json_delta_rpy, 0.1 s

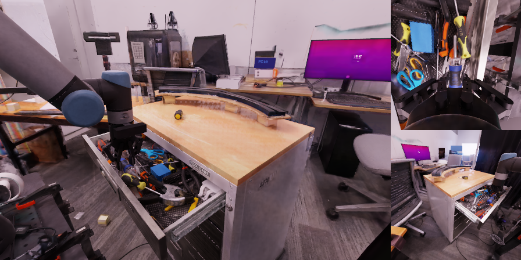R 366 88 -80, -7 0 -100, -100 -5 7, 33. Camera 201 -495 295, 58 71 -41, 77 -64 -1

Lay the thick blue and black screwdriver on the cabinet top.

{"arm": {"position": {"x": 1.9, "y": -0.4, "z": 12.0}, "rotation": {"roll": 0.0, "pitch": 0.2, "yaw": 0.6}, "grip": 0.00}}
